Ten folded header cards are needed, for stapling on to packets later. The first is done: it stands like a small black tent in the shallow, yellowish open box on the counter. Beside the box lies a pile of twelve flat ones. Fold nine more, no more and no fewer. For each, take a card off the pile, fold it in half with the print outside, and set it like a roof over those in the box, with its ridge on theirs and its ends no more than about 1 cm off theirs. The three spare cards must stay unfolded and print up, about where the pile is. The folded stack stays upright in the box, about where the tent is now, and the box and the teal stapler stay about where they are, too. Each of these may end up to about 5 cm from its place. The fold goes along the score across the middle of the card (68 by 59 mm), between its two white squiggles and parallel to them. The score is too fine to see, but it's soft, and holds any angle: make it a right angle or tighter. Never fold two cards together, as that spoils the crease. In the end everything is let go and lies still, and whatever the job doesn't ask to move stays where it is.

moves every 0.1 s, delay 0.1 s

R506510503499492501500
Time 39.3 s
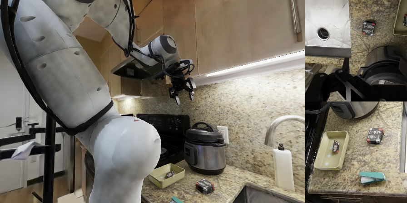C497 R540496403524597495439519577078e452440311

R511520507499485502500
R514528508499479504500
R514533507498476505500
R513534506498474505500
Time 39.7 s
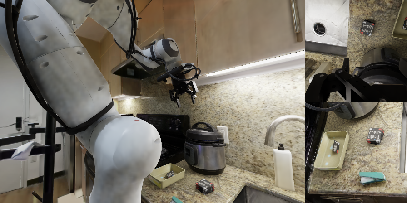C497 R543502404522597497427519566078e454439312

R512534506499473505500
R511533506499473504500
R511532505499473504500
R510532505499473504500
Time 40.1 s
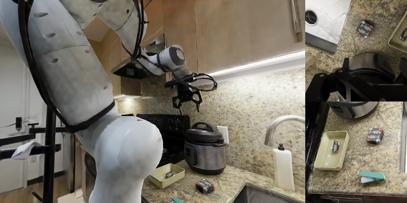C497 R547512405519598500412517544078e459438312

R511532505499473505500
R511533506499473505500
R511533507499474505500
R510533508499474505500
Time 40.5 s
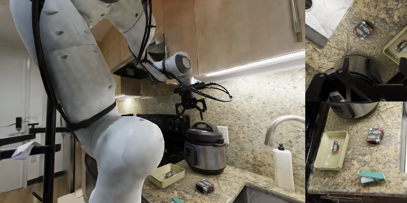C497 R550523406514599502402513516078e465437314

R510533508499474505500
R510532508500473505500
R511532508500473505500
R511532508500474505500
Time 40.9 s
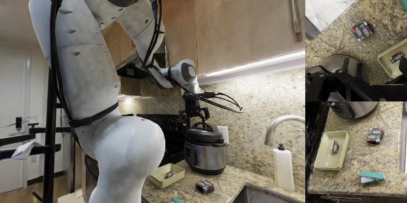C497 R553532407510599502401510492078e471436318

R511532508500474505500
R507523508500481504500
R507521508500483504500
R506518508501484504500
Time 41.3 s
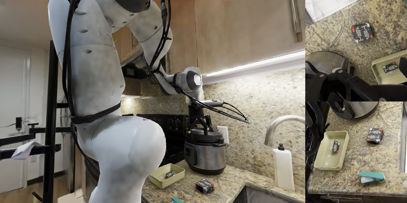C497 R555541407505600501404506471078e476435322

R507516509501484504500
R507512508501488503500
R506510507501490503500
R505508507501491502500
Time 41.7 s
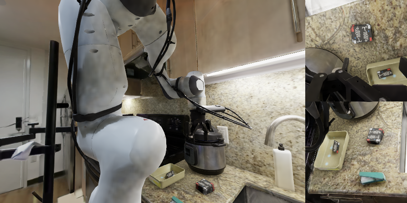C497 R556546407503600501409503459078e479435325

R505507507502491502500
R505507507502491502500
R505507506502491502500
R504508506501492502500
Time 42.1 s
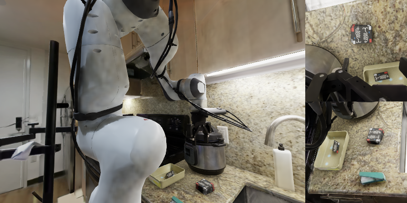C497 R557549407501600501413501451078e481435326

R504506506501494502500
R503503507502496502500
R504500507502497501500
R504498507
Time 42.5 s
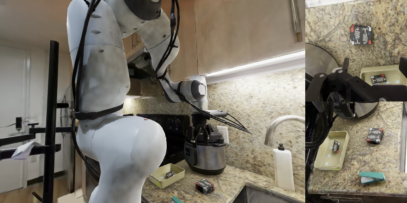C497 R557551407500600500415500447078e482435327

R504498507
R503498507
R503498506
R502499504
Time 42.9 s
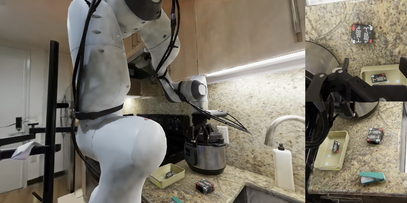C497 R557550408500600502416501446078e483435328

R502500502
hold
hold
hold
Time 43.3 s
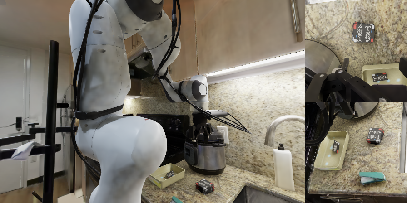C497 R558550409500600502416501446078e483435328

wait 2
R502514502
R505529503
R504528503
R502538500
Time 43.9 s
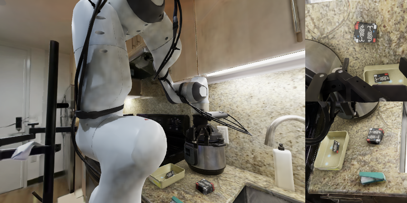C497 R559554410500600502416501446078e485436331

R500542498499500500500
R499546496
R498549495499500499500
R498547496
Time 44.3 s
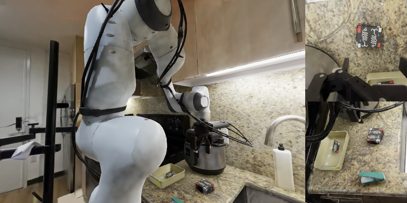C497 R560567410500600502416501446078e491437337

R498542496
R498535497
R496528496
R495522496499499499500
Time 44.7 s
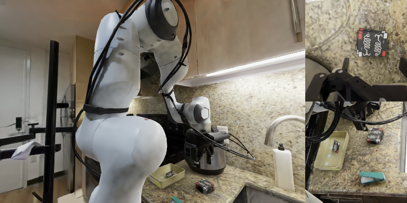C497 R561578410501600501416501446078e495440343

R494517495
R494514495
R494511495
R494511495
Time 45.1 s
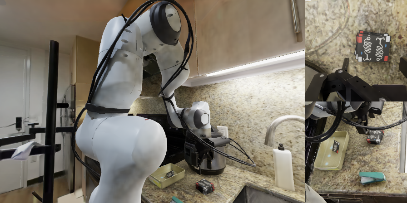C497 R560583409501600500416501446078e497441346

R494510495
R494511495
R494508495
R494506496
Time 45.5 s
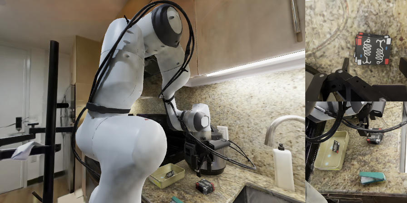C497 R560586409501600500416501446078e498442347

R495503496
R495501497
R495500497
R495500497
R495500497
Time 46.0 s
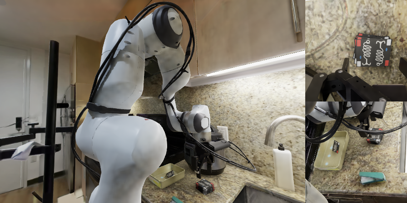C497 R560587408501600500416501446078e499442348

R496499497
R498498498
R500497498
R501497498
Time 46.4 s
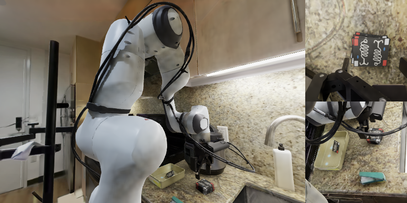C497 R558587408501600500416501445078e498442348

R501497498
R501498498
hold
hold
